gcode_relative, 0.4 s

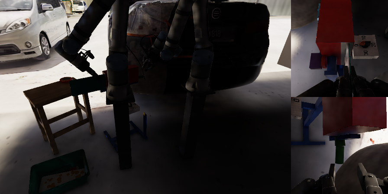R 368 24 637, 34 38 -86, 81 34 47, 36. L 224 376 645, 27 -59 -77, -92 -38 -3, 4. Camera -888 276 1096, 85 -18 -49, -20 -98 0

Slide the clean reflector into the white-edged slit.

T1 G91 G1 X0.0 Y0.0 Z0.0 A0.0 B0.0 C0.0 S35.9
T2 G91 G1 X3.7 Y-8.2 Z-0.1 A0.0 B0.0 C0.0 S0.0
